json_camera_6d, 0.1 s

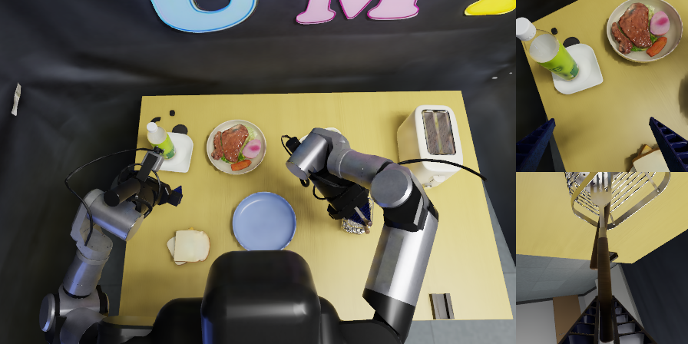R 298 136 1058, 57 63 53, 75 -66 -2, 14. L -269 22 1083, 19 -28 94, 91 41 -6, 103. Camera 1247, -1 -35 -94
{"right": {"position": [0.298, 0.136, 1.058], "rotation": [-0.335, -0.406, 0.850, 0.752, -0.659, -0.018], "gripper": 0.014}, "left": {"position": [-0.269, 0.022, 1.083], "rotation": [0.370, -0.868, -0.332, 0.910, 0.410, -0.057], "gripper": 0.103}}

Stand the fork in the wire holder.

{"right": {"position": [0.299, 0.137, 1.085], "rotation": [-0.331, -0.410, 0.850, 0.755, -0.655, -0.021], "gripper": 0.000}, "left": {"position": [-0.269, 0.022, 1.083], "rotation": [0.369, -0.868, -0.333, 0.911, 0.409, -0.057], "gripper": 0.103}}
